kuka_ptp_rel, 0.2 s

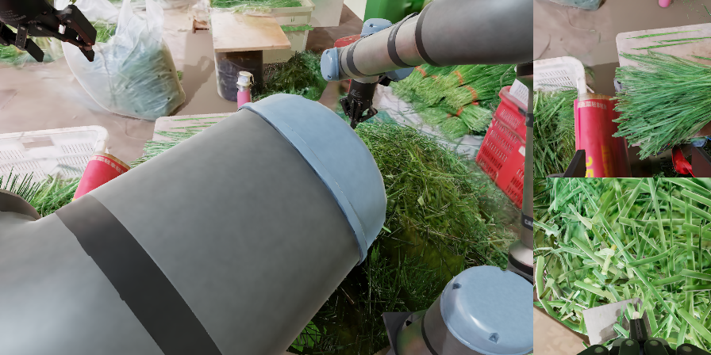R joints -77 -122 -89 -59 90 61, 675 -280 61, 0 0 -100, -74 -68 0, 3. L joints -44 -53 -111 -85 70 42, 375 374 418, 47 1 -88, 1 -100 0, 88. Camera -188 23 658, 72 -1 -69, -1 -100 0

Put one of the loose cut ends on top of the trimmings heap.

R: PTP_REL {A1 -2.75, A2 2.97, A3 -5.15, A4 1.89, A5 -0.15, A6 2.23}
R: GRIP(1.4)
